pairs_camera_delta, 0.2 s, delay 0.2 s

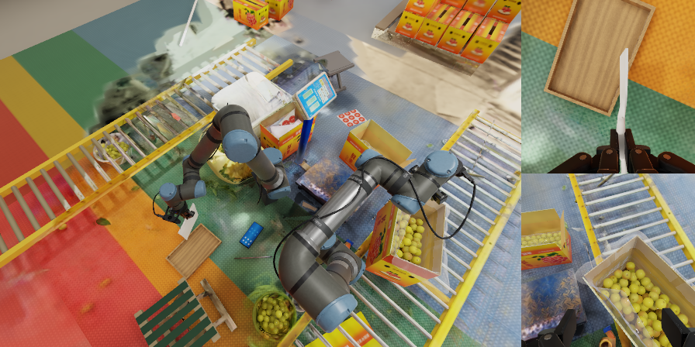R 616 57 962, 43 28 86, 45 76 -47, 87. L -401 234 1379, 0 53 85, -96 -24 15, 9. Camera 1534, 0 -53 -85

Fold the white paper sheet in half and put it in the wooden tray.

L: position x=-69 y=+38 z=+0 rotation rx=-0.2 ry=+10.3 rz=+16.5 grip=-9
